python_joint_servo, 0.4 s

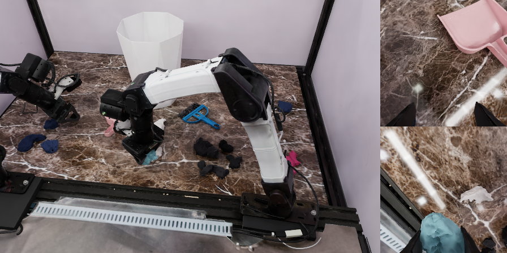R joints 81 114 88 -60 4 19, 94 -21 79, 8 6 -99, 85 -52 4, 44. L joints -22 67 32 -23 9 13, 250 265 80, 43 -36 -83, -63 -78 2, 71. Camera -486 -221 767, 72 9 -69, 12 -99 0
right.servo_j([1.416, 1.985, 1.540, -1.055, 0.075, 0.331])
right.gripper.move(0.044)
left.servo_j([-0.392, 1.162, 0.564, -0.397, 0.153, 0.227])
left.gripper.move(0.071)

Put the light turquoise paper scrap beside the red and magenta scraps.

right.servo_j([1.289, 1.725, 1.267, -0.962, 0.042, 0.183])
right.gripper.move(0.037)
left.servo_j([-0.575, 1.266, 0.640, -0.338, -0.008, 0.001])
